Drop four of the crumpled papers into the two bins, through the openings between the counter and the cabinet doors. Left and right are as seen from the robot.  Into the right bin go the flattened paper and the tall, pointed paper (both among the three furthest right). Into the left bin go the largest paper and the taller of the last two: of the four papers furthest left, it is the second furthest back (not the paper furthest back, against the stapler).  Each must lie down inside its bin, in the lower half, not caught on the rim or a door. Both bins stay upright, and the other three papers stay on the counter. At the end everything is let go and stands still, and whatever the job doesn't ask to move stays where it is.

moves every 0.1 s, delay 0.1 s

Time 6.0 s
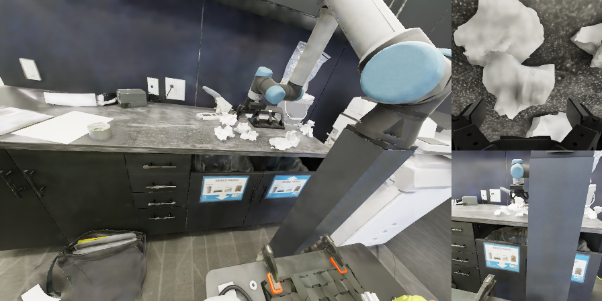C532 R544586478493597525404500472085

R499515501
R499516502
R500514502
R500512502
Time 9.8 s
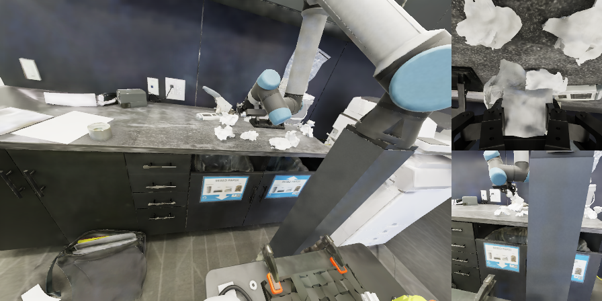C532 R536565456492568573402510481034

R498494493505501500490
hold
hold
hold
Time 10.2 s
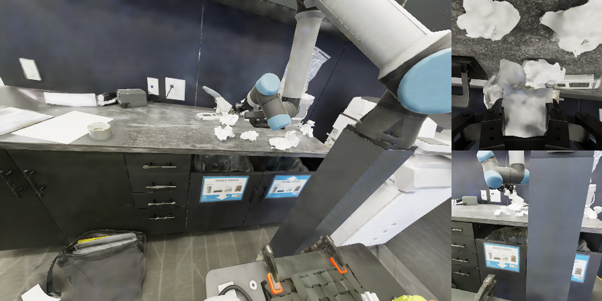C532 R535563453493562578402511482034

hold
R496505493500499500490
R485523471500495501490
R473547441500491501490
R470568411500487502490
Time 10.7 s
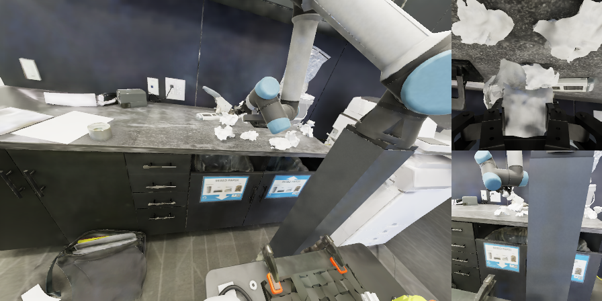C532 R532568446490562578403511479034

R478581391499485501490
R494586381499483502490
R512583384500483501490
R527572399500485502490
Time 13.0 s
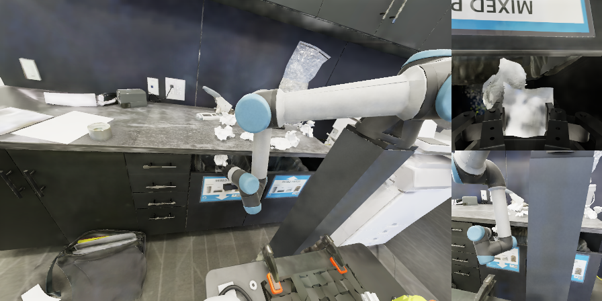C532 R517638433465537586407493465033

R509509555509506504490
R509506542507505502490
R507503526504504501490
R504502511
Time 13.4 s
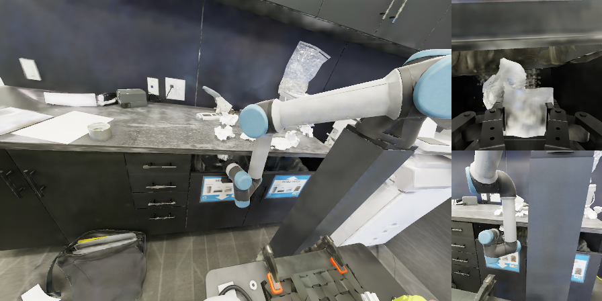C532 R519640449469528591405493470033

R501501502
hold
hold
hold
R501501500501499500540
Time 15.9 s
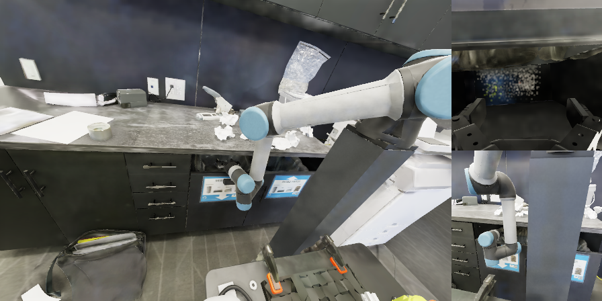C532 R522639444467526591405493468085

R508506482501498499500
R506505487
R510498484498500498500
R512490480494501497500
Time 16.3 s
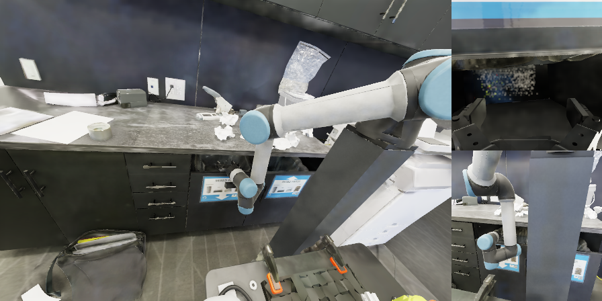C532 R523639439466525591406494466085

R520478467490503496500
R523471460487505496500
R527467454486506496500
R526466454486505496500
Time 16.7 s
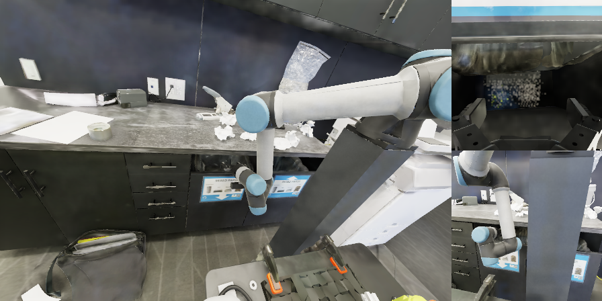C532 R531631427471538588404495471085

R527465461486505496500
R527464469485505496500
R530460494485506497500
R532457513486506497500
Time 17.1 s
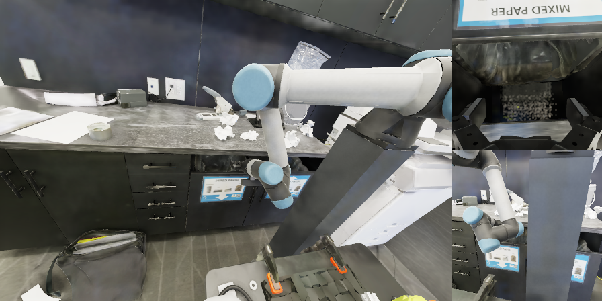C532 R541618414479555581402495479085

R533455527486506498500
R533455527486506498500
R533455527486506498500
R534455527486507498500
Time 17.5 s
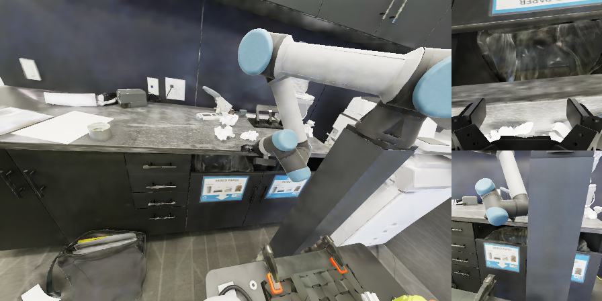C532 R553601422487570571401495487085

R534455527486506498500
R534455527485506498500
R534455527485506498500
R534455526486507498500
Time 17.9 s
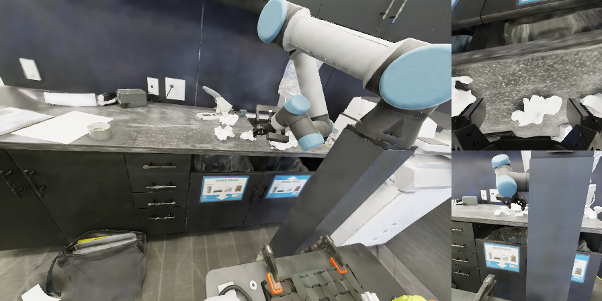C532 R565585432494582557400496496085

R534454526486506498500
R533454526486506498500
R521471517491504499500
R509488507497502499500
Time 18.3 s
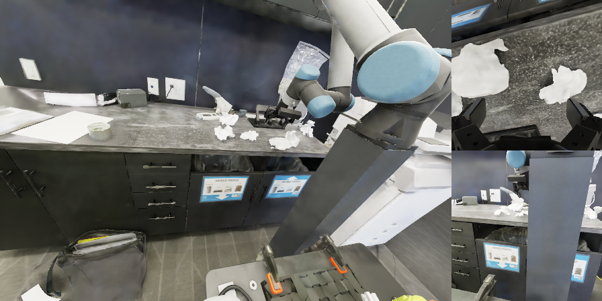C532 R577568442500591542400498505085

hold
hold
hold
hold
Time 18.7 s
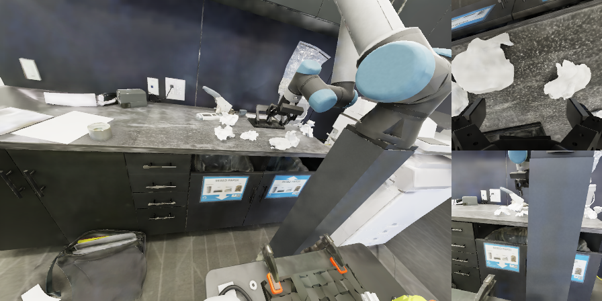C532 R578566443501591541400499505085

R508503508499502500500
R528508529500509500500
R557515553500518500500
R584520566501525499500
R598521562500527499500
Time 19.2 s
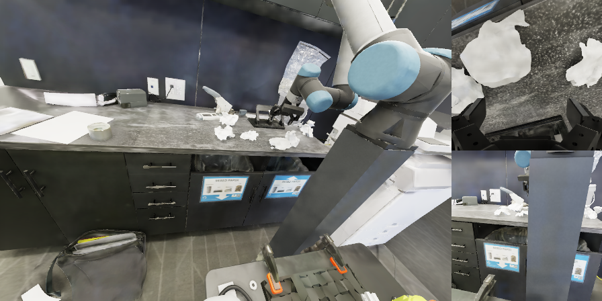C532 R591570455507591541402499520085

R595519547500524499500
R568513528500517500500
R532507511500508500500
R507503502
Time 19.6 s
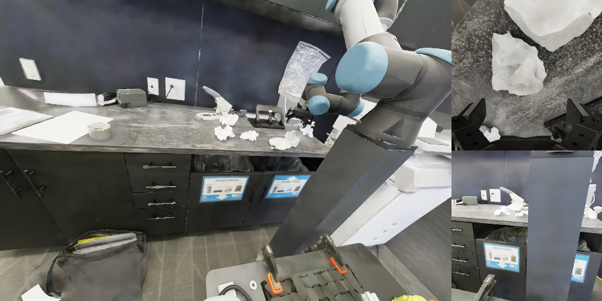C532 R622575472519590538411499546085

hold
hold
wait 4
R500506499500499500500
R500512498500498500500
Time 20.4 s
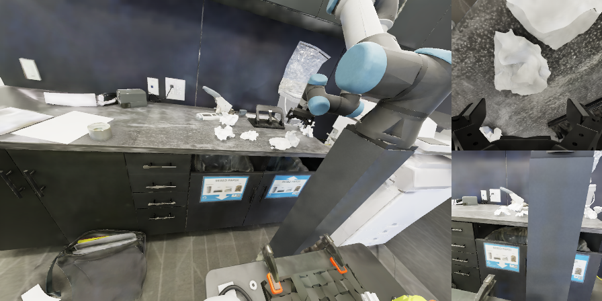C532 R622576472519591538411500546085

R499514498500497500500
R500514499
R500514500
R501514501500499500500
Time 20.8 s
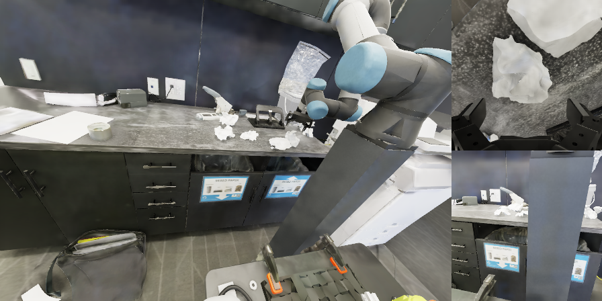C532 R622581471518591538410500544085

R500514502
R501515502
R501514502
R501512502
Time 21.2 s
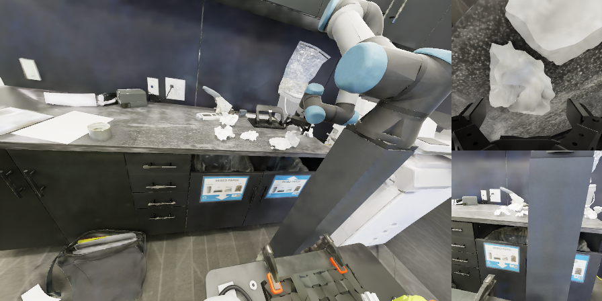C532 R622587471518591538410500543085

R500510502
R500510501
R500510501
R501510502
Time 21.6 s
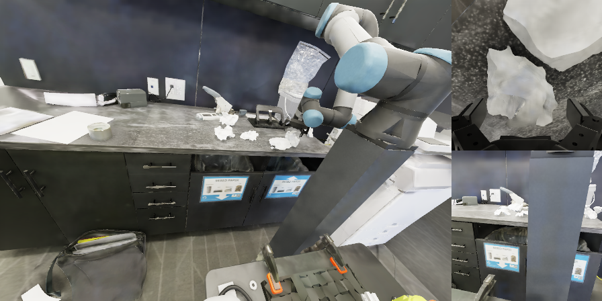C532 R622591472518591538410500543085

R501510502
R501510502
R500510502
R500506502
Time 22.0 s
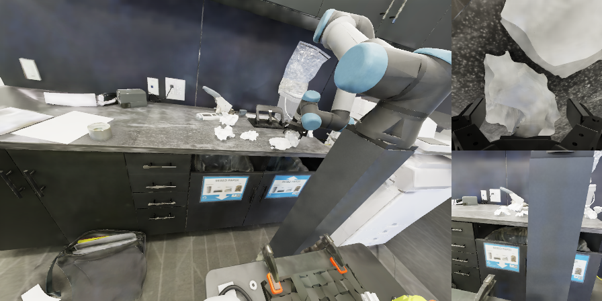C532 R622595472518591538410500543085

R500502501
R500499500500500500460
R500498500500500500460
R500498500500500500460
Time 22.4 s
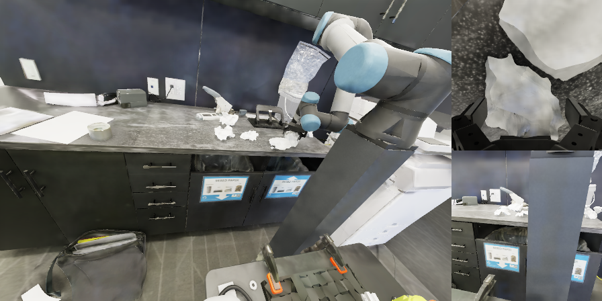C532 R622596472518591538410500543074

R500497500501500500460
R500497500500500500460
R499498500500500500460
R500499500500500500471
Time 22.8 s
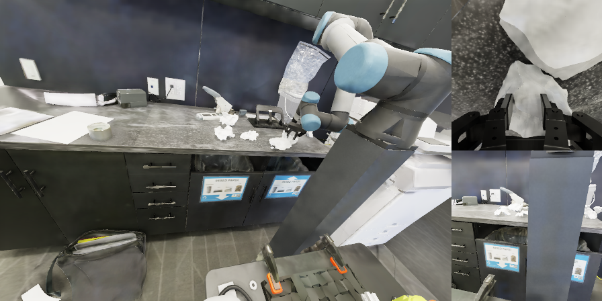C532 R622595472518591538410500543029

R500499500500500500471
R500499499500500500471
hold
R500488500
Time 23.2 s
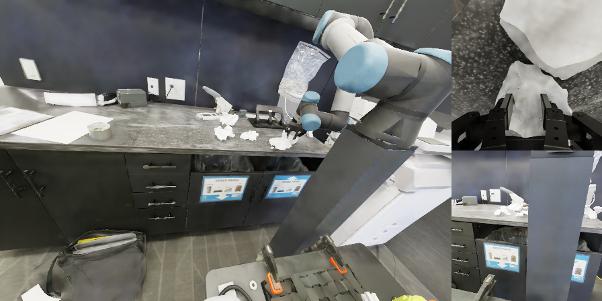C532 R622595472518591538410500543029

R500478500
R502463501501498501490
R504458502503496502490
R510462503506491505490
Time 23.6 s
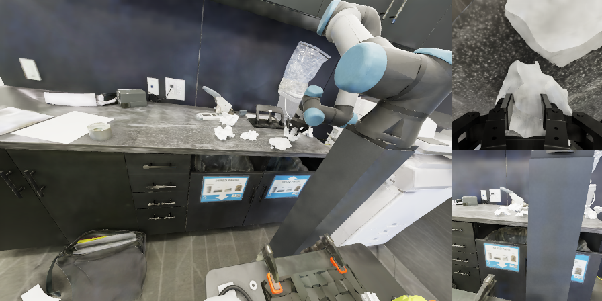C532 R623586472517591539409499542029

R514471503508487507490
R516477503510485509490
R516478502510485509490
R516479502510485509490
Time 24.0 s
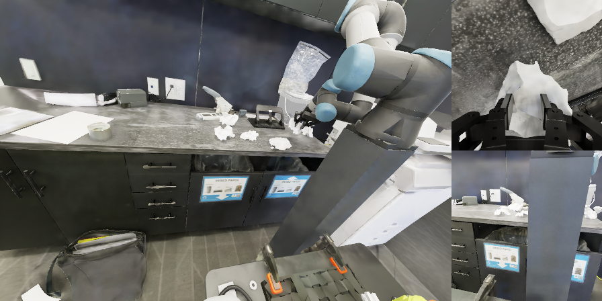C532 R627575473501587549404487526029

R516479501509485509490
R515479501509485509490
R516478502510485509490
R516477502510485508490
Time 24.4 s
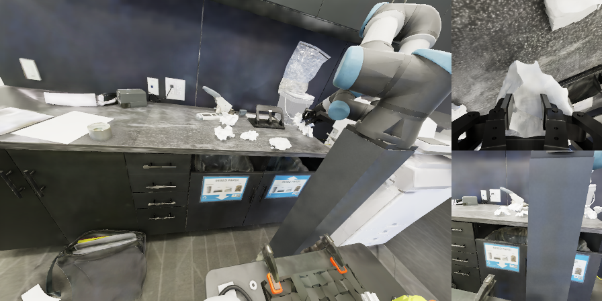C532 R633568474481579558404473505029

R516477502510485508490
R516477502510485508490
R517477502510485509490
R517476502510485509490
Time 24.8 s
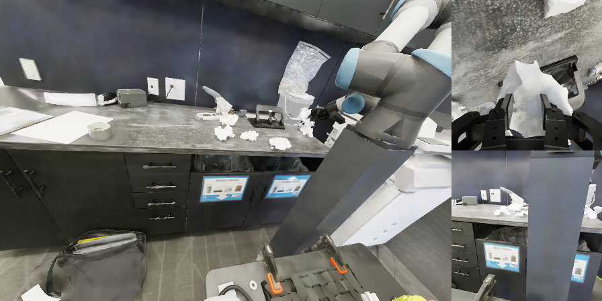C532 R638560474460569561409463482029

R517476502510485508490
R517476502511485508490
R518476502511485508490
R513484502507491505490
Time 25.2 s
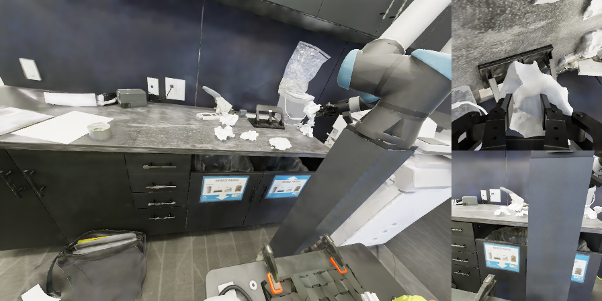C532 R644550475439553559421456458028

R507493502503496501490
hold
hold
hold
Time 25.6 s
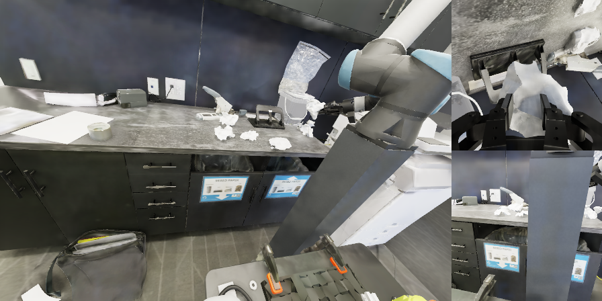C532 R646549475436551558423456454028

hold
R505503498
R519514492500502497490
R538529482501503494490
R554545470501505492490
R562556457501505491490
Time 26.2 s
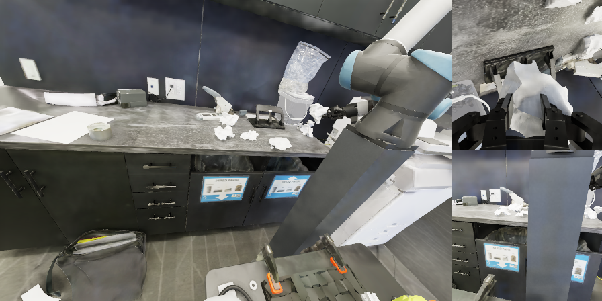C532 R655555471440554560420460455028

R563565445500505490490
R559569434501504490490
R548571427501504490490
R534569425502504491490
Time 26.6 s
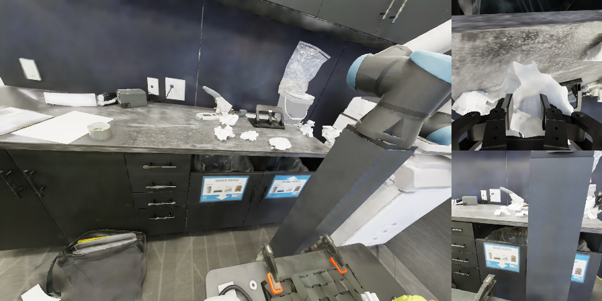C532 R678579450451560564413471460028

R519565428502503492490
R507559435502502493490
R497550445502501494490
R491540458503501496490
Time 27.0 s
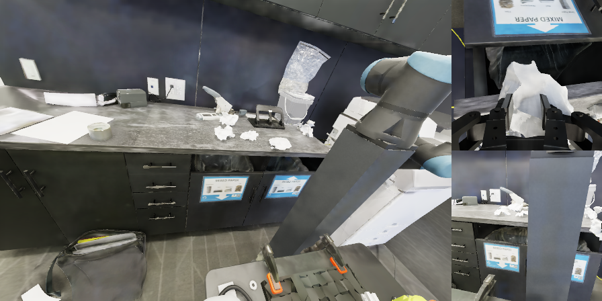C532 R685604422461563567409483463028

R490529471503501497490
R493518484
R496507493
R499502498
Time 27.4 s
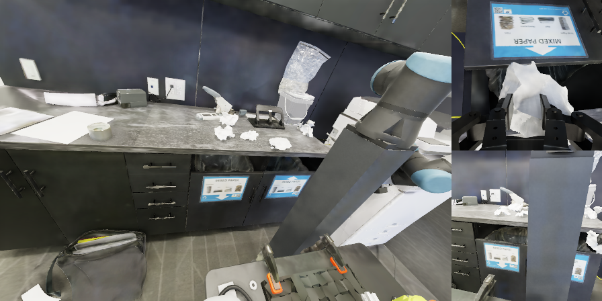C532 R682612414463563569408486463028

hold
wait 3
R500502504
R502509513502499499490
R504518527504498498490
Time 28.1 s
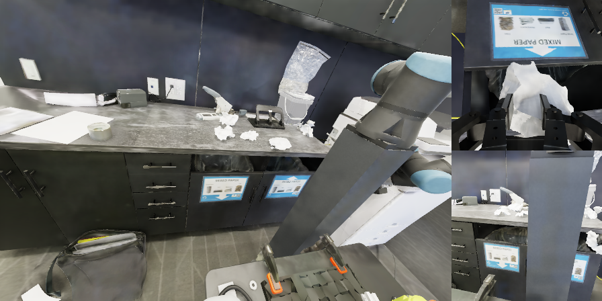C532 R682612415463562569408486463028

R504526541506496498490
R501531554508495499490
R495534565510494499490
R485535573511494500490
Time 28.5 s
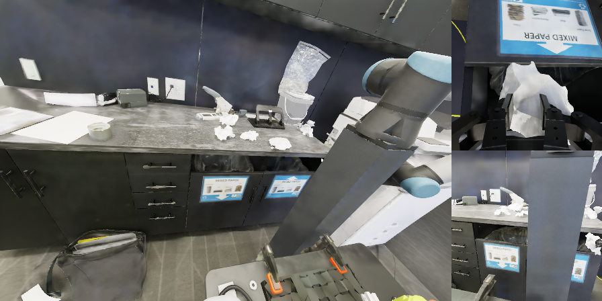C532 R684622431461557572410492458027

R474534578512493501490
R462531577513492503490
R452527573514491505490
R446522564513491506490
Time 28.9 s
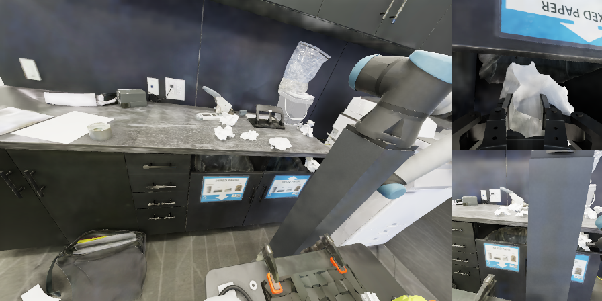C532 R674634459453545576414498449027

R444518553511491507490
R447514541509492507490
R456510529507493506490
R472506517504496504490
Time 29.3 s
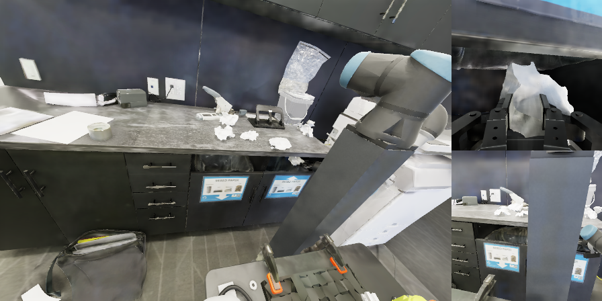C532 R654641477442530576420499439027

R487502506
R496501501
hold
hold
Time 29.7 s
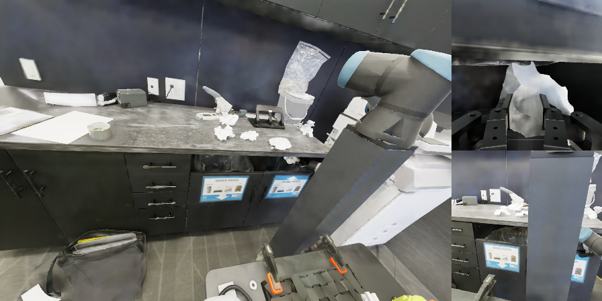C532 R649642480439527575422498437027

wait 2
R499499500500500500540
R499499500500500500540
R500499499500500500540
R501499499500500500540
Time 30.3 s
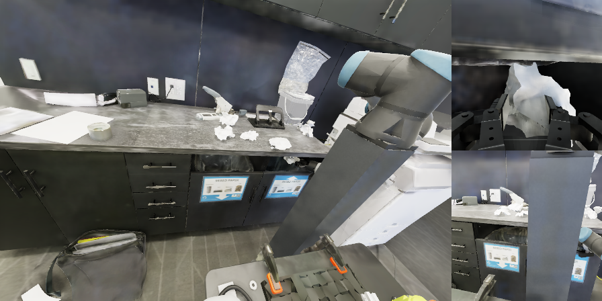C532 R649641480439527575422498437044

R503496496500500500534
R506493494500500499521
R506494496500500499508
R504497499
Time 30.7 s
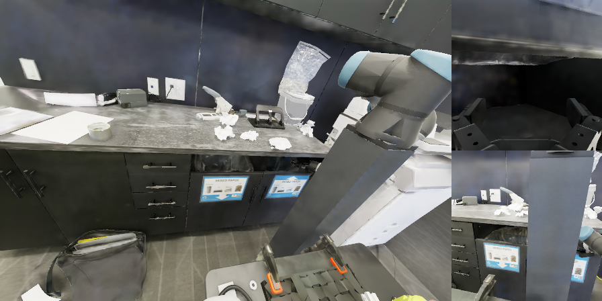C532 R650640479439527575422498437084

R503499501
R503499500
R503499500
R502499500
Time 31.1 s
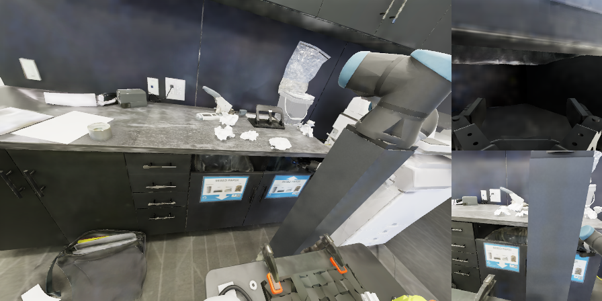C532 R650640478439527575422498437084

hold
hold
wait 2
R501500494
R503500489499500501500
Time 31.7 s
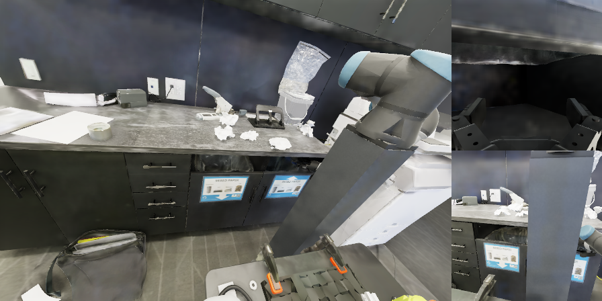C532 R651640478439527575422498437084

R504500484498501501500
R503500490
R502501490499501501500
R503501489499500501500
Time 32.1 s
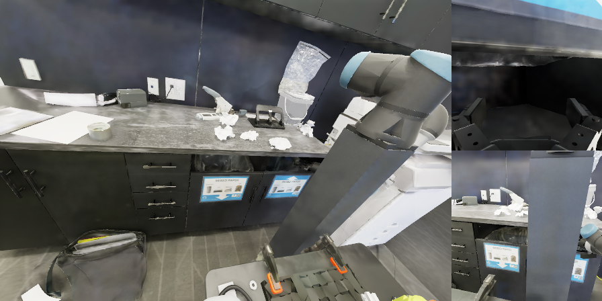C532 R652640474440528575422496438084

R504501484498500501500
R503500490
R502500490499500501500
R503500488499501501500
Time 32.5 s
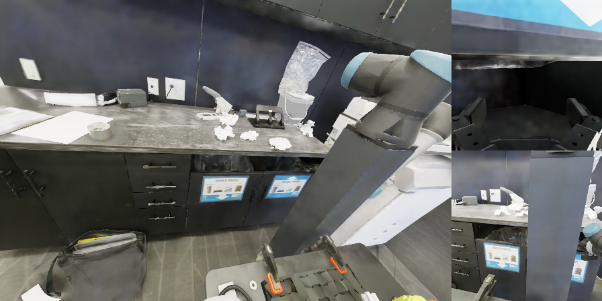C532 R653640469439528574422494438084

R504501484498501501500
R503501490
R502494487498500499500
R503488482497500498500
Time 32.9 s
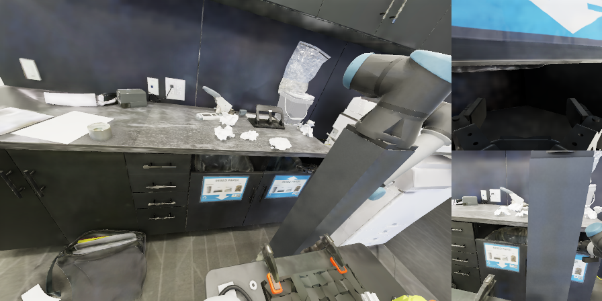C532 R654640465440530574421492439084

R506477467494500496500
R508472458493499495500
R509467451492499494500
R509468451492499493500
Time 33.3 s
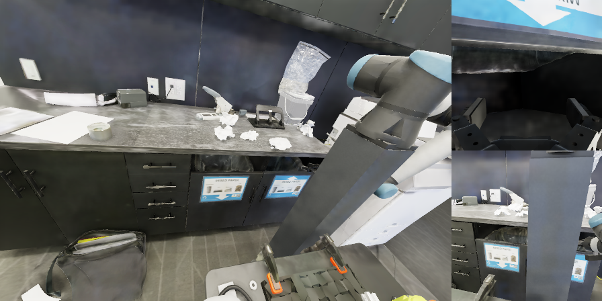C532 R656632453441538571421492439084

R509468452492500493500
R509468453492500493500
R499464475489497492500
R489461497485495491500
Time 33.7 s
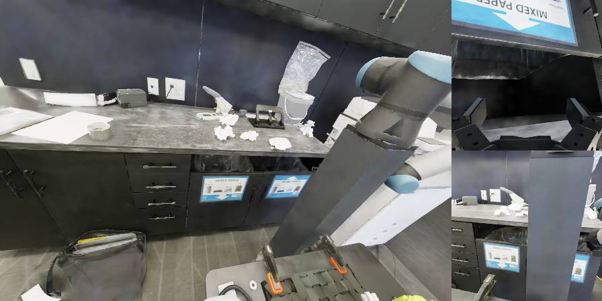C532 R659618434445552565421492439084

R481459512483493491500
R481459511483493491500
R482460511484493491500
R482459511484493491500
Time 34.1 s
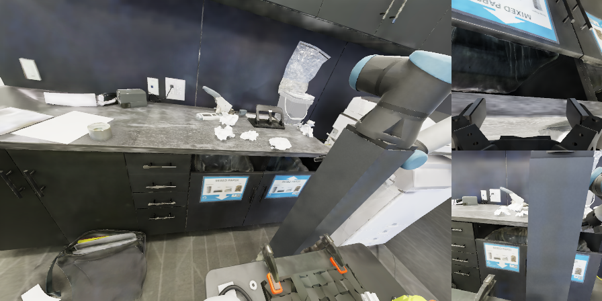C532 R652603438447571546426487434084

R482459512484493491500
R481458511483493491500
R482459511483493491500
R482459511483494491500
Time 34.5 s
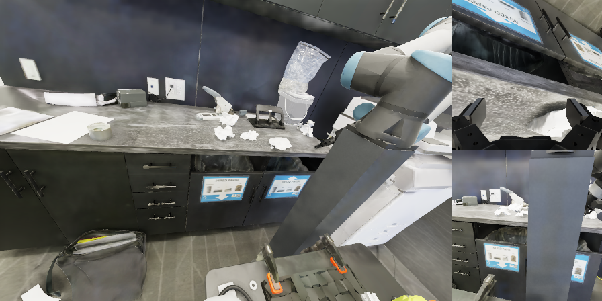C532 R645588442453584525430481431084

R488474508490496494500
R494489503496498497500
hold
hold
